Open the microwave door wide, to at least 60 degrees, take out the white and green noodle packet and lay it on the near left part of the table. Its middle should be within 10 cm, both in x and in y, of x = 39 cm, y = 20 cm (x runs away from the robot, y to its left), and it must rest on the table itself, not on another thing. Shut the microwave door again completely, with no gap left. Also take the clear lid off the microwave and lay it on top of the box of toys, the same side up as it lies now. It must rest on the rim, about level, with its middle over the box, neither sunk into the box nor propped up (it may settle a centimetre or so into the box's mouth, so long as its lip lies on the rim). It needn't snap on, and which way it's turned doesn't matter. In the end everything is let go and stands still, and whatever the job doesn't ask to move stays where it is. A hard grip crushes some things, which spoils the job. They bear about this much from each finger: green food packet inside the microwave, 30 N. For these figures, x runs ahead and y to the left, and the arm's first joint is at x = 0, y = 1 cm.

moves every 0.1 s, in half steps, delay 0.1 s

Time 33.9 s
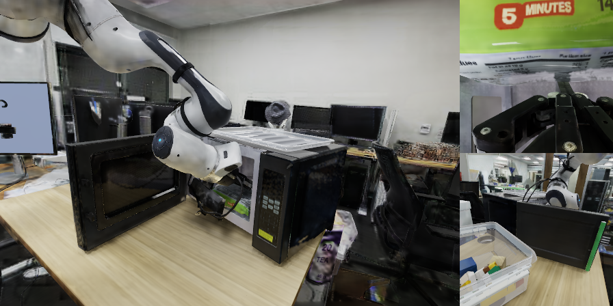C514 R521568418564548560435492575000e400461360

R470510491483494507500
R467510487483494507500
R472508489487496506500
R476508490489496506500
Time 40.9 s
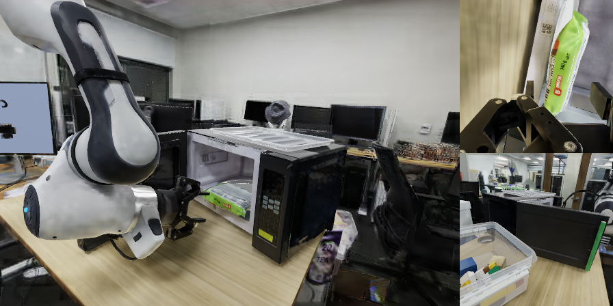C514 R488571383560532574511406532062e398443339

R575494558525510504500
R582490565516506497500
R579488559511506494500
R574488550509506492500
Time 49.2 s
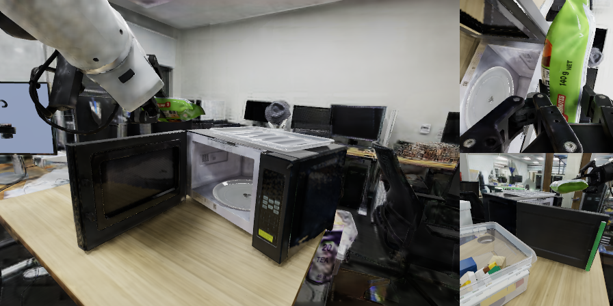C514 R459508378507541591501409541037e353430286

R396490522496466501500
R397500524496466499500
R418500518496474501500
R418500518496474499500
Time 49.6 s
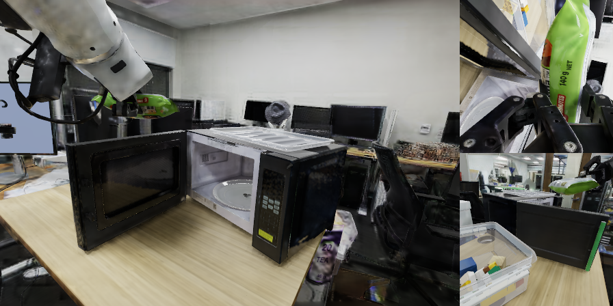C514 R445508382492545589493411544037e348432283

R414500519496472499500
R404502523496470499500
R420500520498476500500
R418500520498474500500
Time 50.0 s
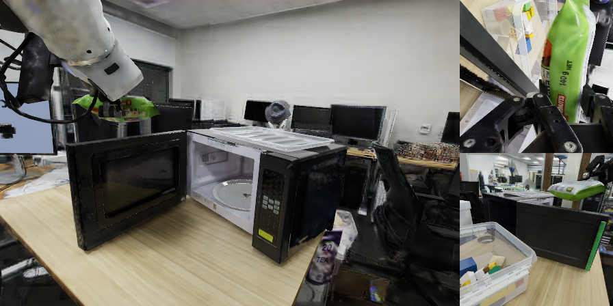C514 R435510384482548586487412546037e346432282

R413500523498472500500
R403502527496468499500
R419500524498474498500
R417502525498474498500
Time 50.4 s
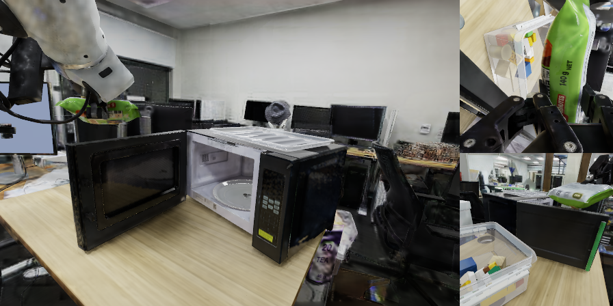C514 R422513388470551581480414546037e344433281

R415502523498472498500
R405504525496468499500
R421500522498472498500
R419504522498472498500
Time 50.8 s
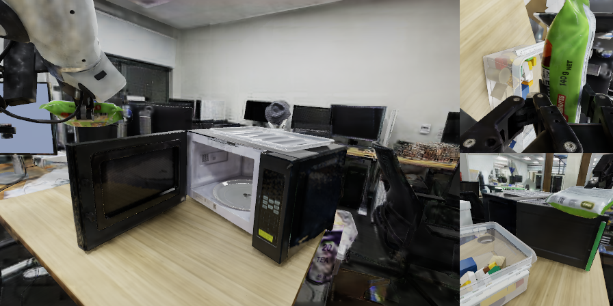C514 R411515391462553576474415546037e344433280

R417510523498470498500
R407516526495468497500
R423512522497472496500
R425520523495472495500
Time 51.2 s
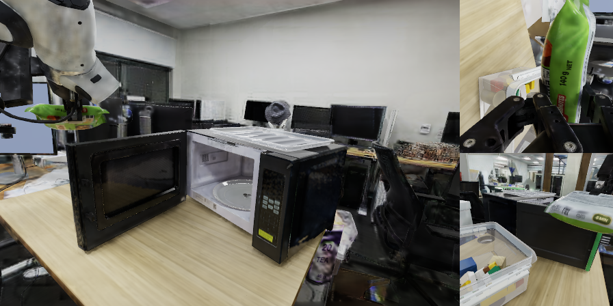C514 R398518395452556567466417545037e344433280

R427526525495470495500
R422536530493468493500
R436534527495474495500
R442544530495474493500
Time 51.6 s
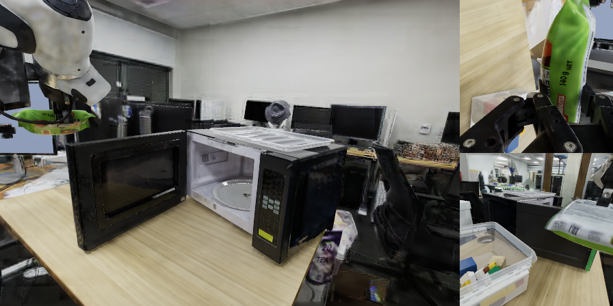C514 R387522397446561558458420543037e346433281

R447552534494476489500
R444562538492474487500
R454552537494478491500
R456558540494478491500
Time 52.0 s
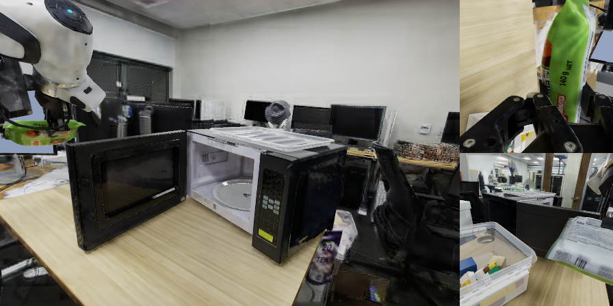C514 R378530399443567548448426542037e348431285

R463562543494480489500
R460572550494478489500
R466558547496482490500
R464564549497482492500
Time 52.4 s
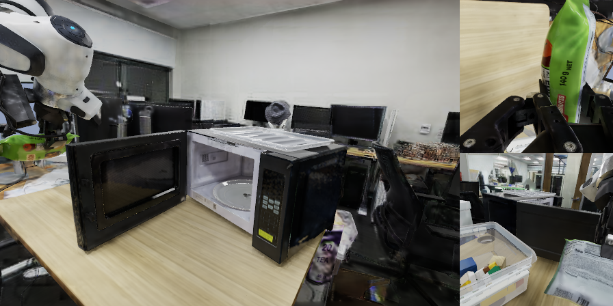C514 R373539401444573540440431541037e352429291

R464568551496482490500
R461578554494480489500
R464564549495484493500
R466570547495484495500
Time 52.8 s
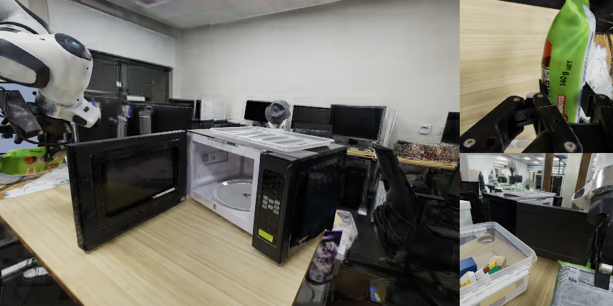C514 R368550405447579530430439538037e356428301

R469572544497486496500
R473574541497488496500
R474564539498490498500
R478556534500494500500
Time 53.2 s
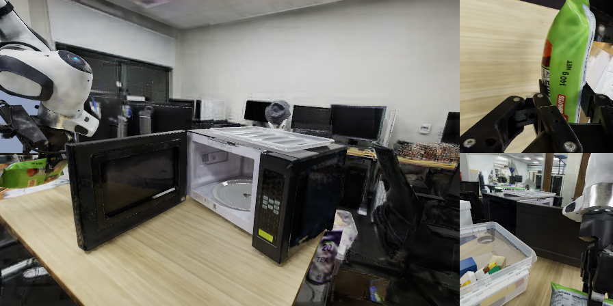C514 R365560407450583523425445535037e360427311

R483546531
R486540527505498505500
R488534524505498505500
R488530522503498506500
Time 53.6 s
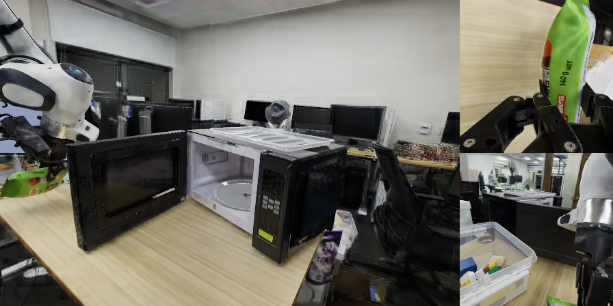C514 R364567409451585521423447535037e363428319

R486526523503498506500
R486524523505500505500
R486522523505500505500
R486522523505500505500
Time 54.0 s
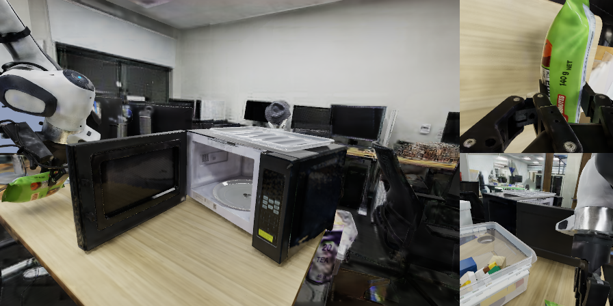C514 R364571409451584521423447534037e365429322

R485516521503500506500
R486510523503500506500
R485506521505500505500
R485504521505500505500
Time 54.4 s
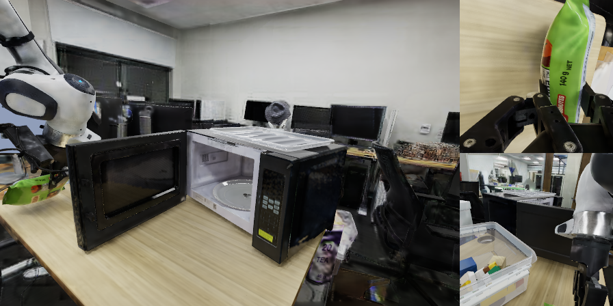C514 R364573409451584521423446534037e366429324

R485502521505500505500
R487504519505500505500
R489504516
R494504511
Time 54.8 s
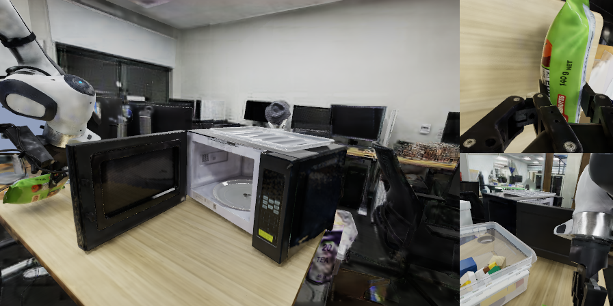C514 R363573410450583522424445534037e366430325

R497502507
hold
hold
hold
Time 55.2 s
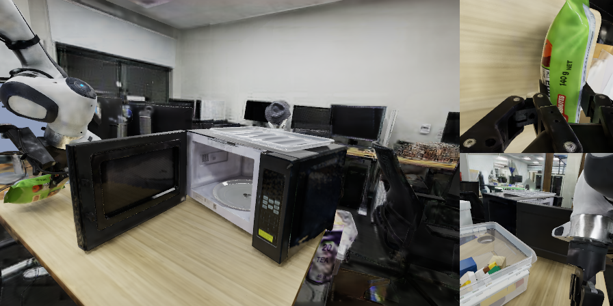C514 R362573412448583522424444533037e367430327

hold
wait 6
R502498498500500500525
R502498498500500500525
R502498498500500500522
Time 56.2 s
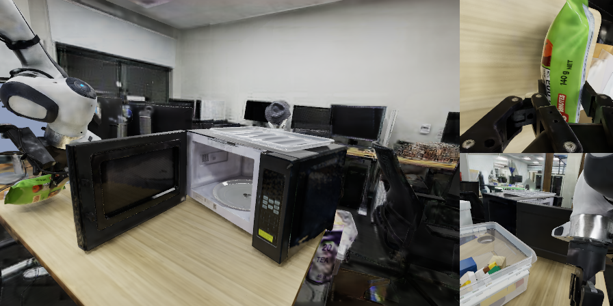C514 R362573412448583522424444533039e367430327

R499498496500500500514
R499500496498500500506
R499502494
R499502494
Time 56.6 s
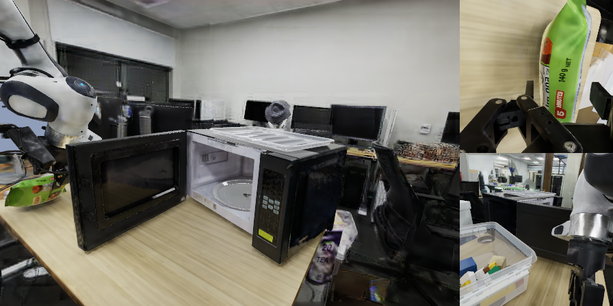C514 R362573412449583523424444533062e367430326

R499502494
R497502494
R497500496
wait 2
R517520491
R532540484
R555544476
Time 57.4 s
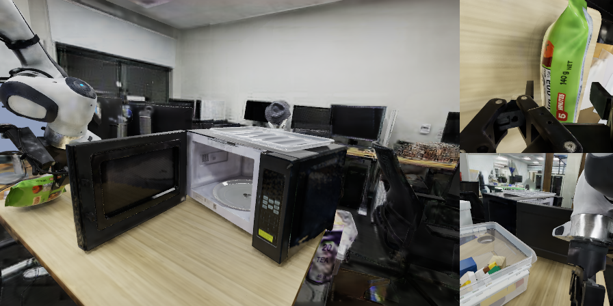C514 R363573411449583523424444534062e367430327

R570546471
R584526469499496496500
R588506466499496492500
R578460470493496481500
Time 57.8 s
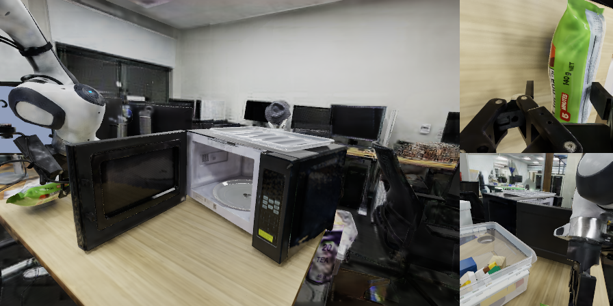C514 R372578407450584522424445535062e370431328

R565420475489496471500
R553384477486496464500
R545362476485498460500
R528394477491500469500
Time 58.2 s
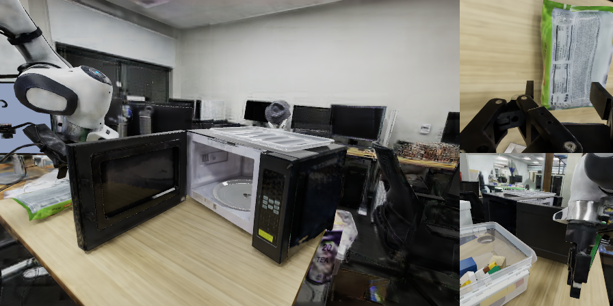C514 R382572404459590516418456536062e368429322

R515434479497502480500
R505474483499502492500
R504498487
R503504493
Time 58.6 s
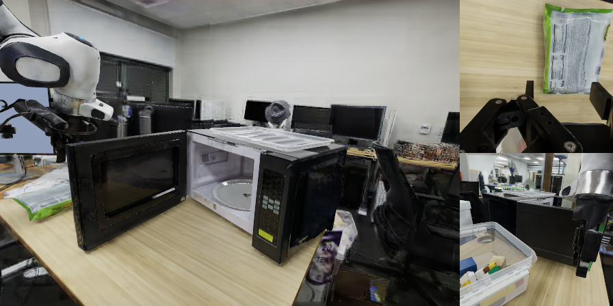C514 R386558402471595514413468538062e359427307

R504502499
hold
R501500504
R499500506
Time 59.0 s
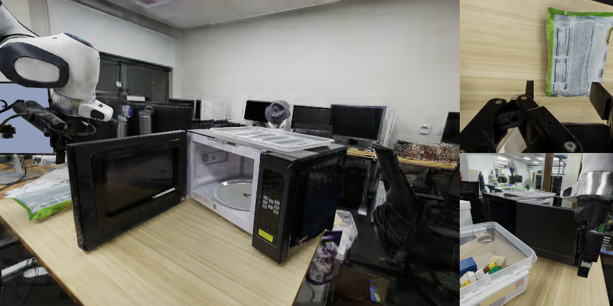C514 R386558400471595513413469538062e358427307

R499500506
R499500506
R499500506
R501500506
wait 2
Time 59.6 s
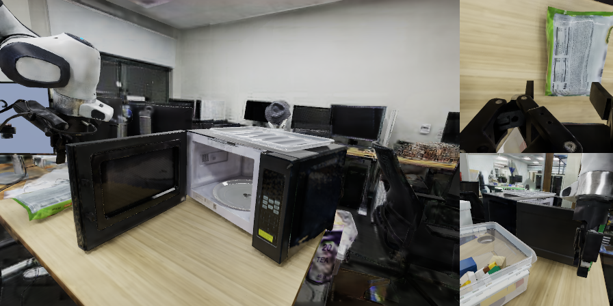C514 R386558401471595513413469538062e359427307

hold
hold
hold
hold
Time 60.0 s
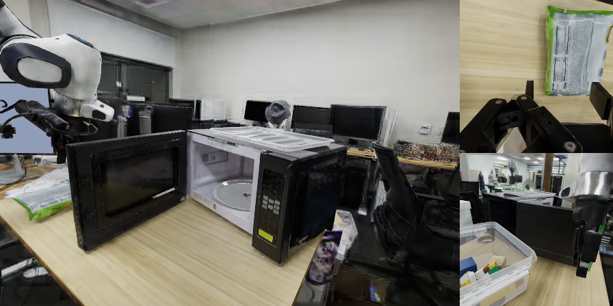C514 R386558401471595512413468538062e359427308

hold
R534468486496494487500
R569436476491486473500
R598406467490482463500
R609386463489482459500
R600398458491482463500
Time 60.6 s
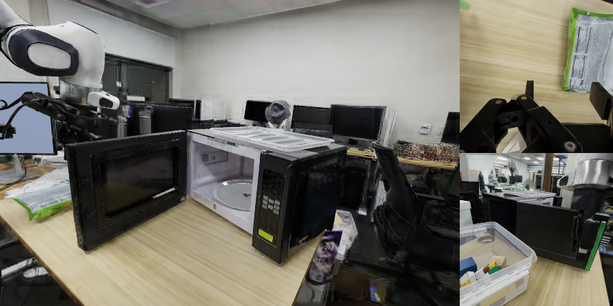C514 R396552398482598505407481533062e357427305

R588418456493482469500
R574440457494484475500
R571466453497482480500
R572482449498478486500
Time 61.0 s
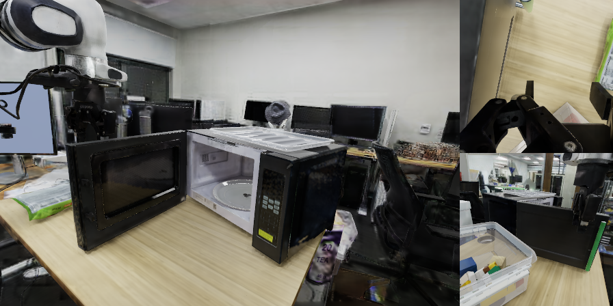C514 R411539392498600500404499527062e351428300

R566492450500478490500
R570498445501478492500
R571500443503476491500
R568502446503476491500
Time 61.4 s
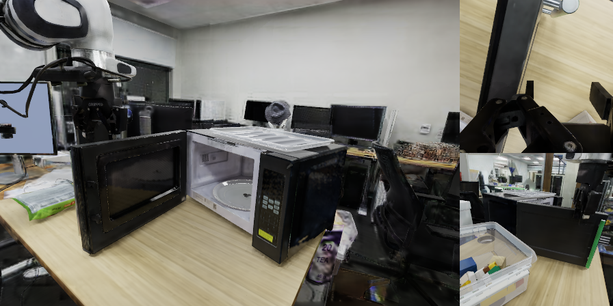C514 R422538385504600497402504519062e350428299

R572502449504476489500
R575504454506474487500e505500483
R576504458506474487500e509500484
R579506464506472487500
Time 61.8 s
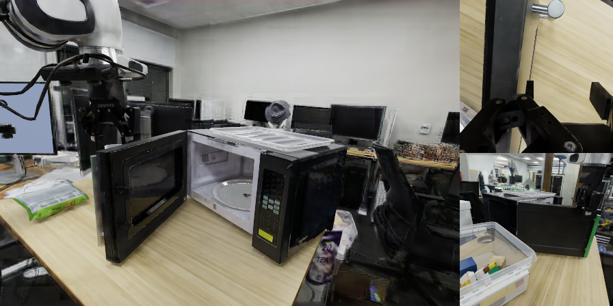C514 R434538377508600496401508510062e351428299

R582508471508470486500
R585510477508468486500
R590512482506468487500
R595514485506466487500
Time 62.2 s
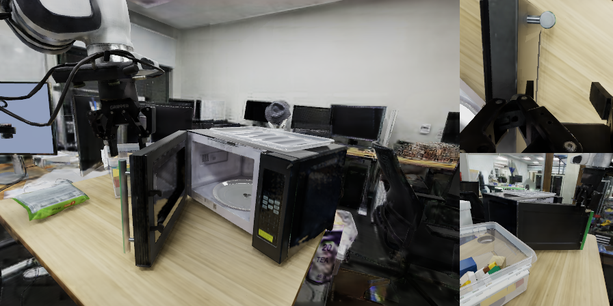C514 R446537370514599498401514499062e354428298

R596512491506468487500
R602510501506468487500
R605508508506468487500
R602508513506468487500
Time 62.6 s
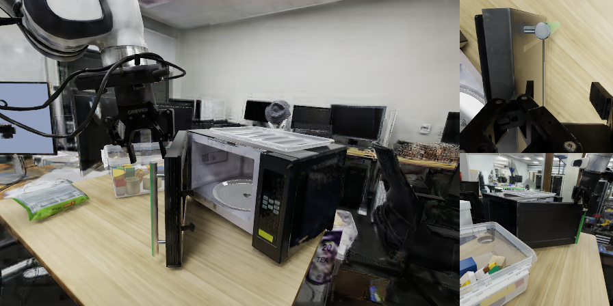C514 R459538367520598502403520486062e359427301

R604508516505468485500
R607508520505468485500
R601508521506470487500
R600508527506472487500
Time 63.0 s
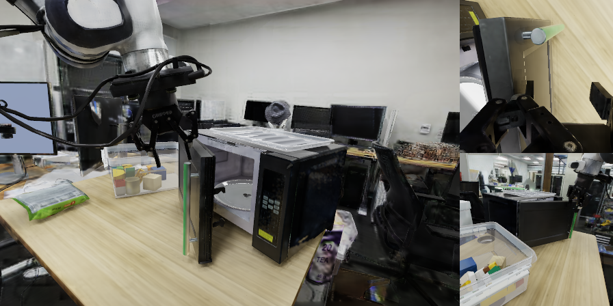C514 R473539367525597506407526474062e366427305

R598508536508472488500
R587508544508474490500
R580508549508476490500
R569506549508480490500
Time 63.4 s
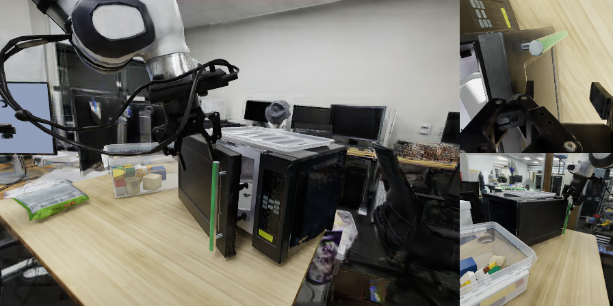C514 R486539368529595510412530464062e374428311

R561506548509482492500
R550504542507484493500
R536504534507488495500
R534500533507490493500
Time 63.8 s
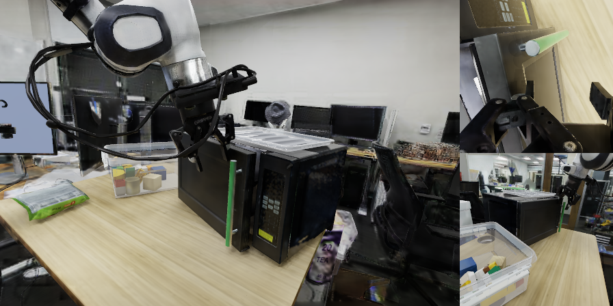C514 R493540372529595513415532458062e379429315

R539496538508490490500
R544494541508490490500
R550494544508492490500
R555494545508492488500
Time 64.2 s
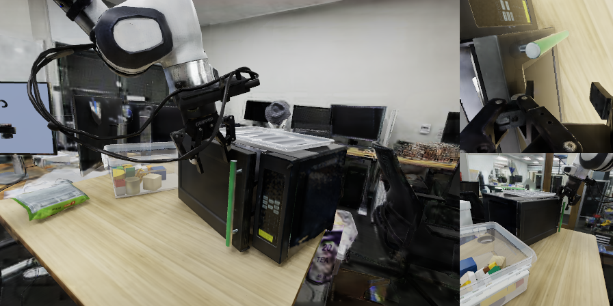C514 R493541371528595514416531456062e380429315

R557496549508492488500
R557494547508492488500
R555494545508494488500
R550494544508494488500
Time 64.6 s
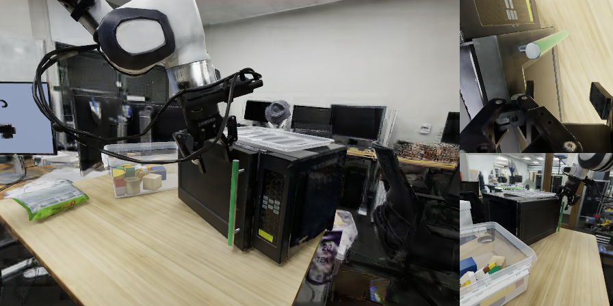C514 R494541372528595515417532455062e381430316

R548494542508496488500
R544494541508496488500
R541494537508496488500
R534494535508496490500
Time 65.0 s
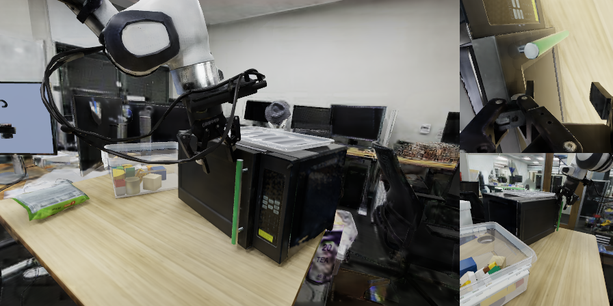C514 R497541374529594515418533454062e382430317

R521498525505498493500
R506500513
R506496513
R506496513
